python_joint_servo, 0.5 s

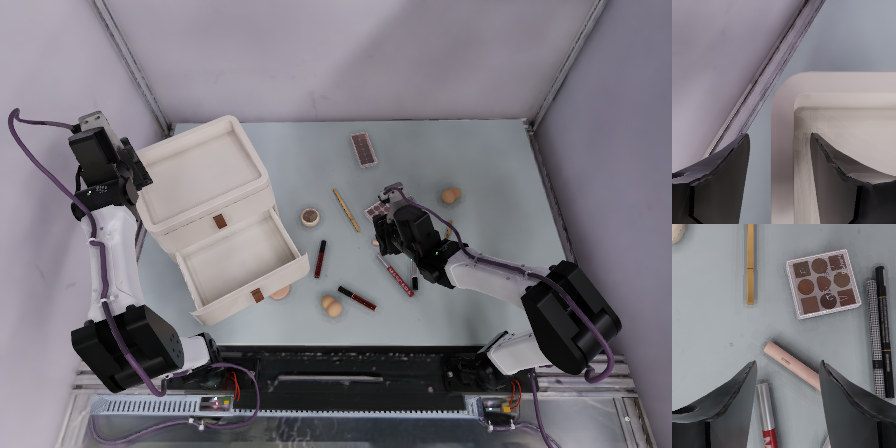R joints 39 82 38 9 11 7, 318 -92 86, 76 35 -55, 42 -91 1, 46. L joints 22 75 74 -30 -8 -4, 350 474 270, 74 44 -51, 51 -86 0, 44. Camera -175 7 949, 51 3 -86, 1 -100 -2
right.servo_j([0.675, 1.436, 0.663, 0.166, 0.199, 0.125])
right.gripper.move(0.046)
left.servo_j([0.391, 1.317, 1.289, -0.521, -0.136, -0.064])
left.gripper.move(0.044)

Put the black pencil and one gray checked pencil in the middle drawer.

right.servo_j([0.429, 1.556, 0.770, 0.138, -0.032, -0.034])
